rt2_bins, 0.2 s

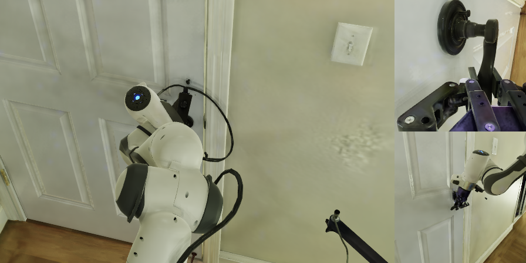R 799 120 96, 48 -3 -88, -88 4 -48, 21. Camera -355 -215 1538, 62 12 -77, 19 -98 0

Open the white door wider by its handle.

0 128 128 128 127 128 129 255
